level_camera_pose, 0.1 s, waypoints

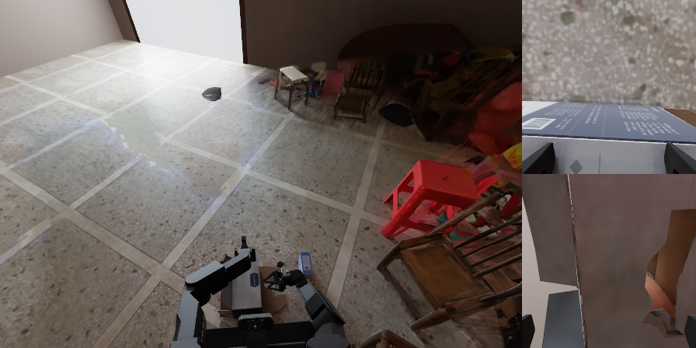R 20 1321 449, -96 22 -14, 23 97 1, 98. L -109 1292 591, -5 93 36, 99 1 12, 69. Camera 1464, -1 71 70, 100 1 0
R505830362404522486523597501098 L473823398495593536599501512069

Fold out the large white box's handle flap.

R504829364403521486522598501098 L473825396495594534599501511070
